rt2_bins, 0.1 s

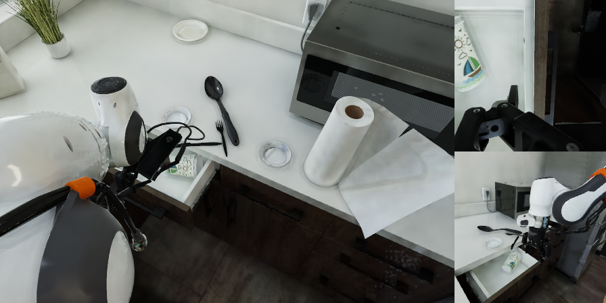R 407 316 39, -3 0 -100, -100 -7 3, 88. Camera 149 -121 799, 50 31 -81, 53 -85 0

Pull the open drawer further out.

0 128 128 113 128 128 128 0
